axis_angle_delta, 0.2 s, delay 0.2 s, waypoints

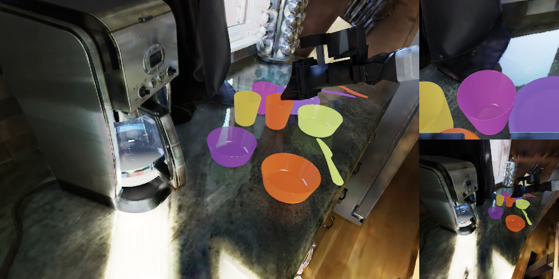R 532 -81 81, 89 -12 -45, -17 -98 -8, 5. Camera 271 548 411, 52 -60 -60, -75 -66 2

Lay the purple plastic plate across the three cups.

position: -0.5 0.0 3.1; rotation: -0.02 -0.65 0.76 0.4; gripper: 2.7
